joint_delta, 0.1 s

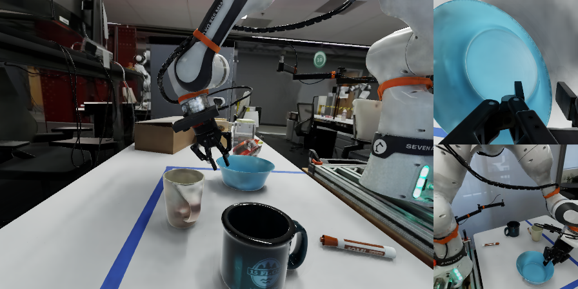R joints 7 33 -28 -119 15 122 75, 424 -167 52, -42 12 -90, 86 -26 -44, 40. Camera 500 466 258, -9 -97 -22, -100 8 6

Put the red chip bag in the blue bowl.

R502493498496499500497501
